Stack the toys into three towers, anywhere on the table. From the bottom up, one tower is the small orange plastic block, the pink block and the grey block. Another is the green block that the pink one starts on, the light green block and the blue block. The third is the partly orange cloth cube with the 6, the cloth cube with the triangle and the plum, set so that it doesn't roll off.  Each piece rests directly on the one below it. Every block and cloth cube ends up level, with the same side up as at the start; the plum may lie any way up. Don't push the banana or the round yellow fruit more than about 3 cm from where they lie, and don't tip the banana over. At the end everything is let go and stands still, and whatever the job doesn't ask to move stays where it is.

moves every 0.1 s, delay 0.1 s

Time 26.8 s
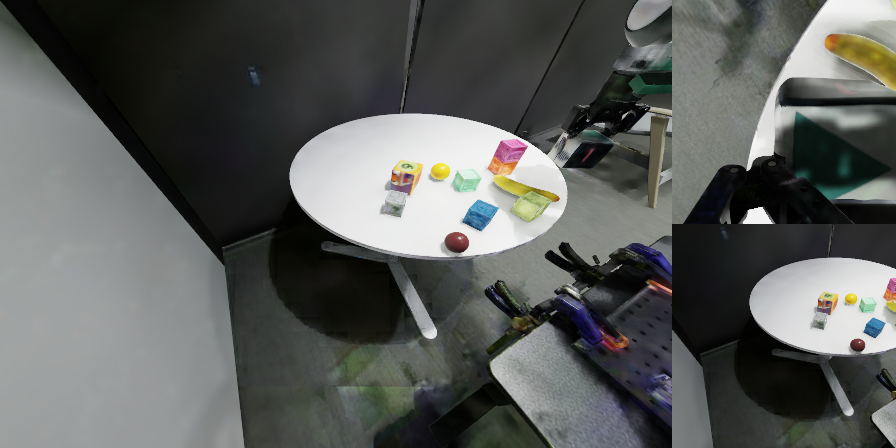C545 R663582384498600498402499517069e649448290

R470480498501506498490
R470486499501506498490
R469487501501506498490
R462488501501507498490
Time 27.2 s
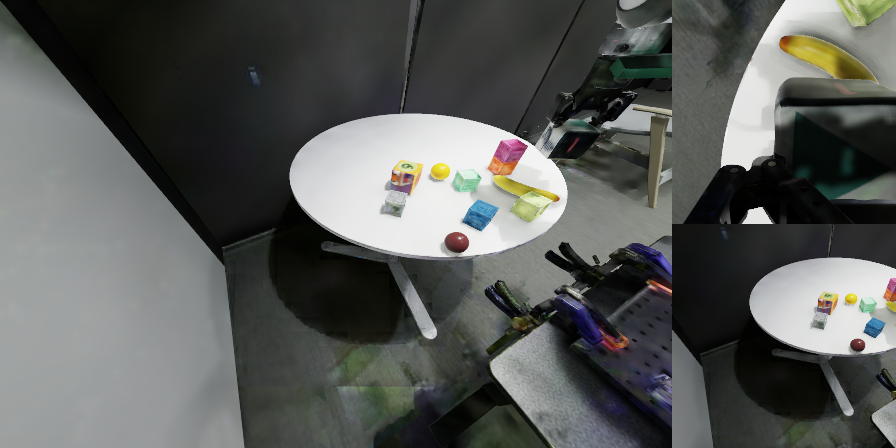C545 R652576385499600499402499521069e645446286

R457487502501507499490
R454488503501507499490
R455490504501507499490
R456492504500507498490
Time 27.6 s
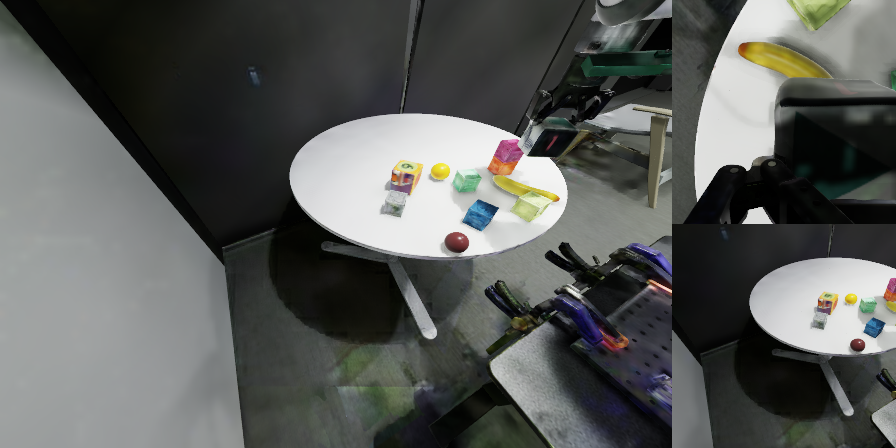C545 R638574386498600499403499525069e642446286

R456495505500507498490
R456497506500507498490
R456500508500507499490
R456502509500507499490
